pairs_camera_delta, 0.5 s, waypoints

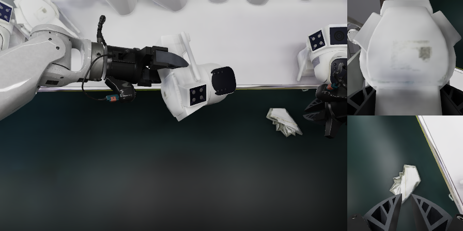R 345 -3 788, -36 16 92, 35 -89 29, 13. L 11 -96 675, 93 6 36, -36 26 90, 65. Camera 836, 0 -31 -95

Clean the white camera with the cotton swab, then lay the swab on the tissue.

R: position x=+0 y=+0 z=+0 grip=+1 | L: position x=+19 y=-85 z=+9 rotation rx=-24.1 ry=+16.8 rz=-28.6 grip=-40
